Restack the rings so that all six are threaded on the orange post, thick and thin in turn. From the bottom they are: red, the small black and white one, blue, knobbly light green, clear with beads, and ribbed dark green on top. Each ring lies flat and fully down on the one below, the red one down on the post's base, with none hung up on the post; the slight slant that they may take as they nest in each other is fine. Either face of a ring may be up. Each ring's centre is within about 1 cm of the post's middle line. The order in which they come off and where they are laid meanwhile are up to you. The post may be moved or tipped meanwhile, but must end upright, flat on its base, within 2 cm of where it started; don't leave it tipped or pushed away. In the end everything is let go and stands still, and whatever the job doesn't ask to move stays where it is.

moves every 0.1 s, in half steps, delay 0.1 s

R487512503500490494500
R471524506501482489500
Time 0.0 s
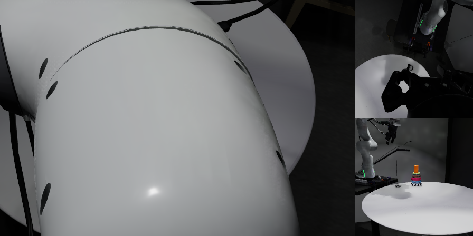C555 R482644336504594466416485447088e500564243

R445548512502464480500
R429568521502450472500
R413586527504438465500
R405594530505432462500
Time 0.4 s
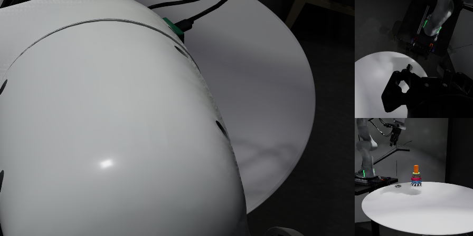C555 R474649337518593468425492434088e497564247

R403596534503428461500
R403596537503428461500
R403594540502428462500
R401590544502428462500
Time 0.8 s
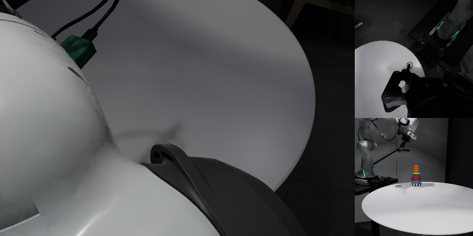C555 R459664339546587481453505412088e488565257

R398586547502430462500
R392584549502430462500
R392584549503430463500
R394584551502430465500
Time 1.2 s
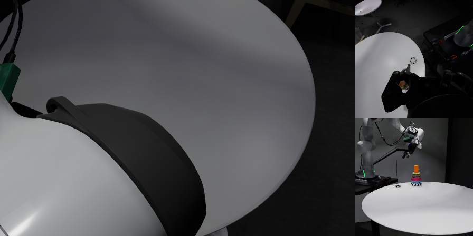C555 R445677342566575502489513401088e476570267

R401582550500430463500
R408580549500430463500
R419576547500430463500
R425572545500430463500
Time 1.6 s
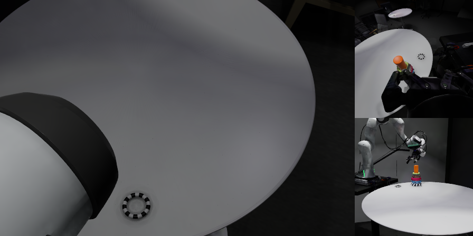C555 R431690347574561529528512405088e463578275

R432586550502434465500
R434600555501438467500
R456594553501450473500
R476580549499460477500
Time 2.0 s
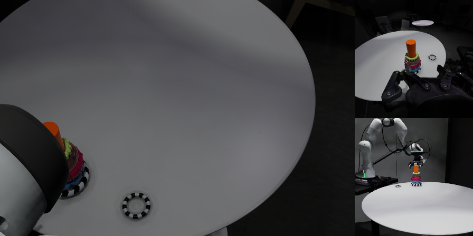C555 R423702352570547554559505419088e453586279

R488548539500476487500
R488520529498486494500
R486500520499492498500
R483492517498494501500
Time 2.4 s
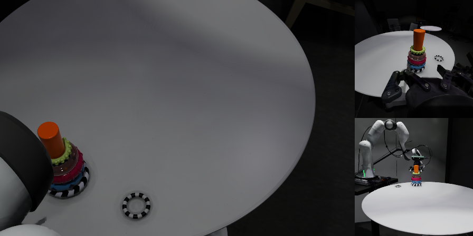C555 R422711356567542562568499427088e448592282

R485492513
R488494510
R492496509
R497496505
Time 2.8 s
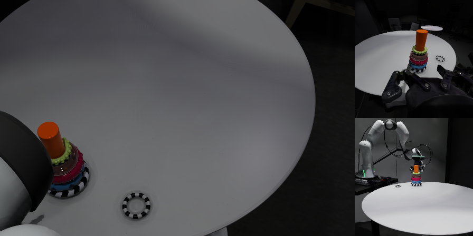C555 R421711357566542563569499428088e448592282

hold
hold
hold
hold
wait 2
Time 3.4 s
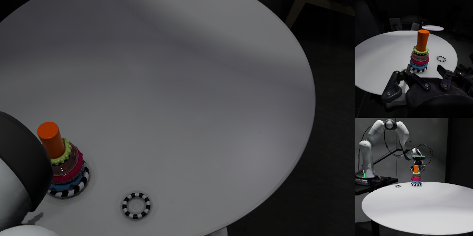C555 R420711358565543563570500428088e448592282

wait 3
R503502497
R502510499
R502518499
R500524500
R498530501
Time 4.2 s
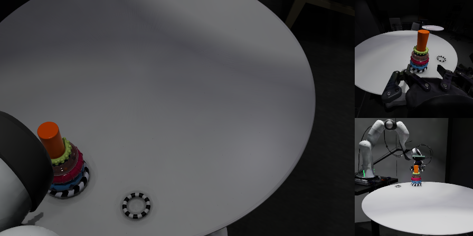C555 R420711358565543563570499429088e448592282

R495536504
R494540505
R500534513
R507528520
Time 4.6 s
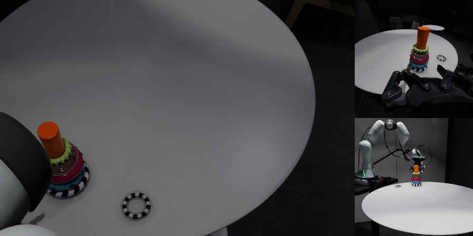C555 R421713358565543563571498429088e448593283

R520520536
R532516547
R537516547
R540518545
